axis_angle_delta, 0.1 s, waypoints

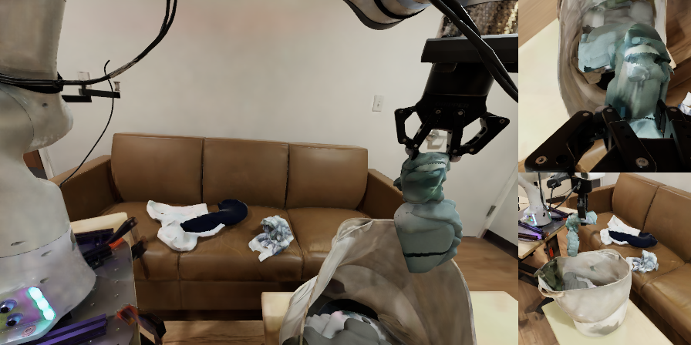R 585 -340 624, -1 -1 -100, -44 90 0, 38. Camera 156 -459 722, 53 77 -36, 83 -55 7

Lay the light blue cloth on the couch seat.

position: 0.2 2.6 0.2; rotation: 0.81 0.23 0.54 0.5; gripper: 0.0
